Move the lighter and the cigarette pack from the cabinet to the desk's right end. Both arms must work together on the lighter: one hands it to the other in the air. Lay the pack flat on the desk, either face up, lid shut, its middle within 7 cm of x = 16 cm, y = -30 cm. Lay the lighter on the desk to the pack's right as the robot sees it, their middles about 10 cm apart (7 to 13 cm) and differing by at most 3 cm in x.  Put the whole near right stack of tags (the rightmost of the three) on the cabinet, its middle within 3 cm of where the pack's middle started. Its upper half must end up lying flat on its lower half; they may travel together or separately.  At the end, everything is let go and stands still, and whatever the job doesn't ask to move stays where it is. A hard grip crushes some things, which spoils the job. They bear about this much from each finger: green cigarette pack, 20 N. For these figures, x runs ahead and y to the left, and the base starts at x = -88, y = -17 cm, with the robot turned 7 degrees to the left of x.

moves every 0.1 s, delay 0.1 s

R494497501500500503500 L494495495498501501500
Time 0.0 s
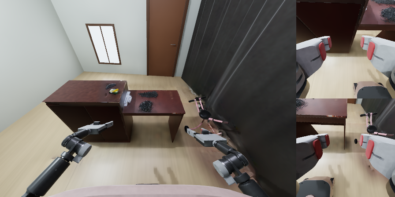C541 R606692360501568573600500498104e609626225 L403693380502570572600500498104e393624246 E500541

R490492504500501506500 L488488491497502501500
R483487505499502510500e519498510 L480479484494504502500
R476484506498502514500e523497513 L471473479492506503500
R470480507499502517500 L467469474490507503500
R464476508499503520500 L462466469488507503500
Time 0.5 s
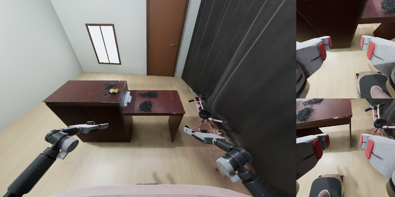C541 R594687360488570570597523495106e614626228 L392684367505580560599502488106e379619249 E500541

R462476508498503521500 L459463469489508504500
R460475509498503522500 L459461471489508504500
R461475509498503522500 L459462471489507504500
R461476508498503522500 L458462471489507504500
R461476508497503522500 L459462471489507504500
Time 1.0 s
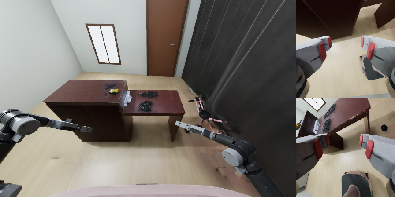C541 R570676362462563568579560487106e613625234 L371666348507592538596504471106e358601258 E500541

R461476508497503522500 L458462471489507504500
R461476508498504522500 L460461473489507504500
R461478507498504522500 L460461472489507504500
R463478507498503521500 L460462472490507504500
R465479507497503520500 L462463472490506503500
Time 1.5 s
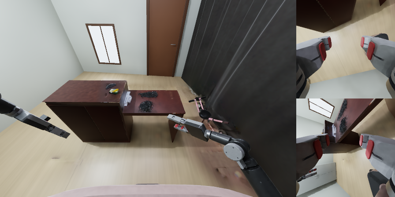C541 R548663365443547567546586479106e609626236 L350647330504599514590503456106e348578266 E500541

R471482507498503516500 L467467476491505503500
R477485506499502513500 L472472481492504503500
R484490505499502510500e497500501 L480480488495503502500
R490493504499502507500 L487487492497502501500
R497496503 L493493497
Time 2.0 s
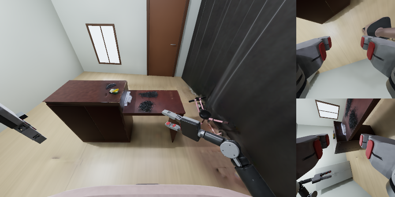C541 R536656367436535568524594475106e605626236 L336635319500600499586499449106e346563270 E500541

R501497503 L498497502
R502498503 L499499502
R502498503 L499499502
R502498503 L499499502
R502498503 L499499502
R502499502
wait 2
B505498500
B510497499
B514495498
B517494497
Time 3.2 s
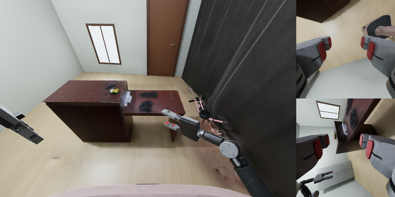C541 R536656368436534568523594474106e605626237 L336634320500600499586499449106e346561271 E500541

B518493497
B518493497
B518493496
B518493496
B518493496
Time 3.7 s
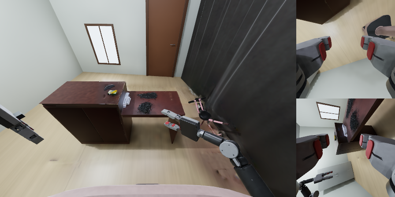C541 R535655370436534568523594474106e604626239 L335633321500600499586499449106e346560272 E500541

B518493496
B518493496
B518493496
B518493496
B518493496
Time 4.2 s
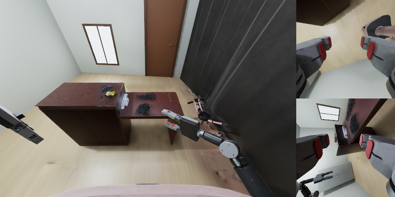C541 R534656369435534568523594475106e603626238 L334634320500600499586499449106e345561271 E500541

B518493496
B518493496
B518493496
B518493496
B519493496
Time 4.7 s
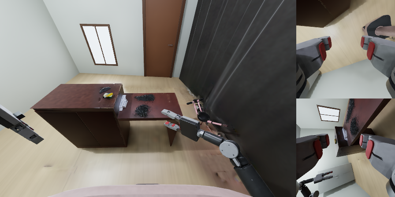C541 R534655371435534568523594475106e604625240 L335633321500600499586499449106e346560272 E500541

B519493496
B519493496
B518493496
B518493496
B518493496
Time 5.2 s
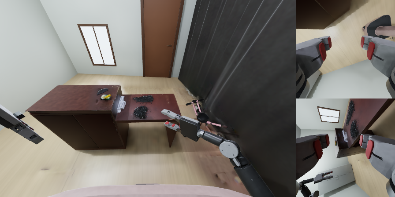C542 R533656370436534569522594474106e601626239 L333634323500600499586499448106e343561274 E500541

B518493496
B518493496
B518493496
B518493496
B518493497
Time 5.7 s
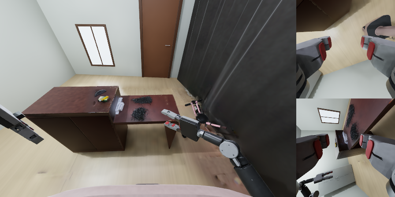C541 R533652370435534568523594475106e603623239 L334630321500600499586499449106e344557272 E500541

B518493497
B518493496
B518493496
B518493496
B518493496
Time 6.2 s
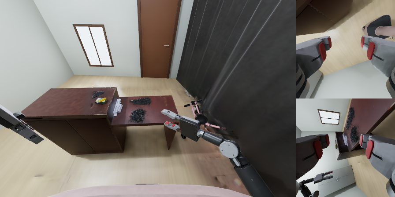C541 R536656371435534568523594475106e607626241 L337634320500600499587499450106e348561271 E500541

B518493496
B518493496
B518493496
B518493496
B518493496
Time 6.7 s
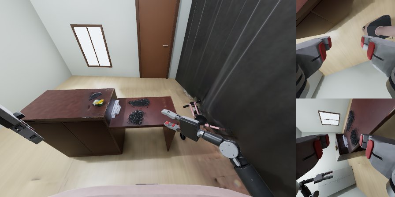C541 R531654374436534568523594475106e600624243 L332632325500600499586499449106e342559276 E500541

B518493496
B518493496
B519493496
B519493496
B519493497
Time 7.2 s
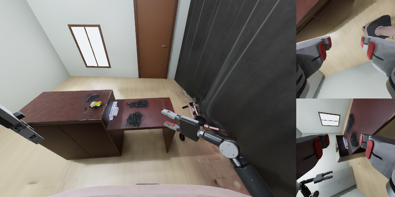C541 R533657370435534568523594475106e603627240 L334635320500600499586499450106e344562271 E500541

B518493497
B518494496
B518494496
B518494496
B518493496
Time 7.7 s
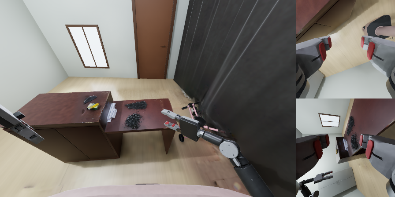C541 R539651371436534569522594474106e607622240 L339629325500600499585499448106e349556276 E500541

B518493496
B518493496
B518493496
B518493496
B518493496
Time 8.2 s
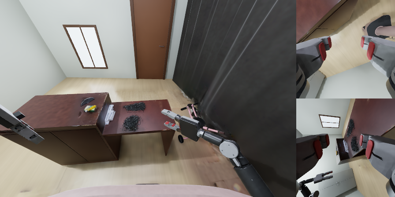C542 R536658369436534568523594474106e605628238 L336636320500600499586499449106e346563271 E500541

B518493496
B518493496
B518493496
B519493496
B519493496
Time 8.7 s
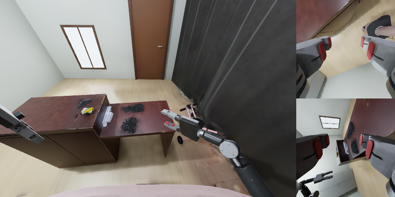C542 R536656372434534567523594475106e607626242 L337634320500600499587499450106e348561271 E500541

B519493496
B518493496
B518493497
B518493496
B518493496
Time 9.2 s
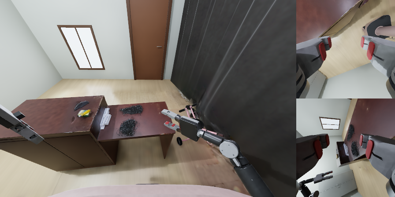C542 R534657368435534568523594475106e604627238 L334635319500600499586499449106e345562270 E500541

B518493496
B518493496
B518493496
B518493496
B518493496
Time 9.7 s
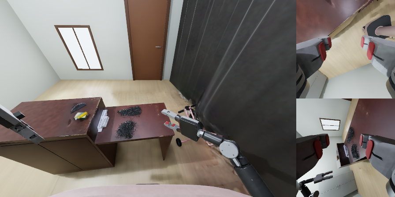C541 R531659372435534568523594475106e601630242 L332637323500600499586499449106e342564274 E500541

B518493497
B518494496
B519494496
B519494496
B519493496
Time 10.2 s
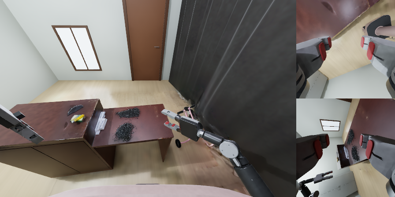C541 R534656371436534569523594474106e603626240 L334634322500600499586499449106e344561273 E500541

B518493496
B518493496
B518493496
B518493496
B518493496
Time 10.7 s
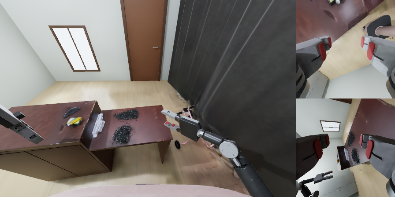C541 R533658369435534568523594475106e602629238 L333636320500600499586499449106e343563271 E500541

B518493496
B518493497
B518493496
B519493496
B519493496
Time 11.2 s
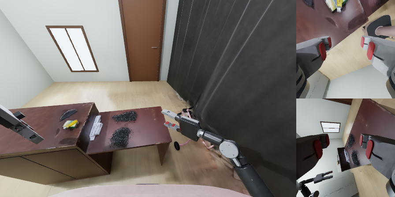C541 R533654372434534567523594475106e604624242 L334632319500600499587499451106e345559270 E500541

B519493496
B518493496
B518493496
B518493496
B518493496
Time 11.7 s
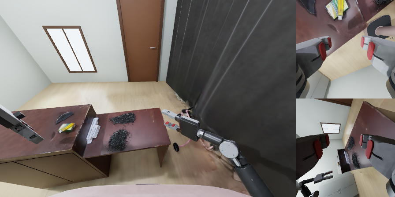C541 R534655372435534568523594475106e604626241 L335633322500600499586499449106e345560274 E500541

B518493496
B518494496
B518494496
B518494496
B519493496
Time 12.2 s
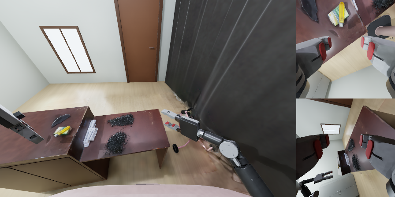C541 R535658371435534568523594475106e605629241 L336636322500600499586499449106e346563273 E500541

B519493497
B519493496
B518493496
B518493496
B518493496
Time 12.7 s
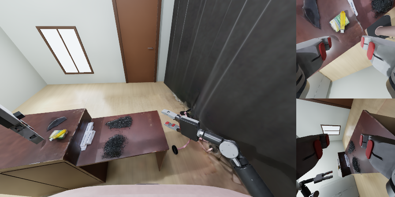C541 R538657374435534568523594475106e608627243 L339635324500600499586499449106e349562275 E500541

B518493496
B518493496
B518493496
B518493496
B519493496
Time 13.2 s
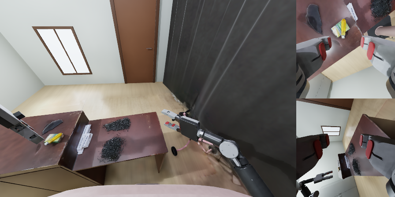C541 R534655369435534568523594475106e603625239 L334633320500600499586499449106e344560272 E500541

B519493496
B519494497
B518494497
B518494496
B518493496
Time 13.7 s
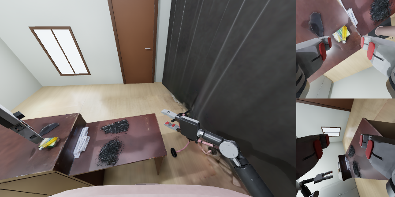C541 R533651369435534568523594475106e604622239 L334629318500600499586499450106e345556269 E500541

B518493496
B514494497
B509496498
B505498499
hold
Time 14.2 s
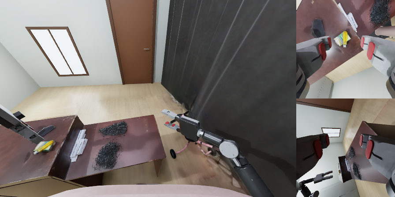C542 R528654370434534567523594475106e599625240 L329632318500600499587499450106e340559269 E502543

hold
hold
hold
E640570
E640570
E594525
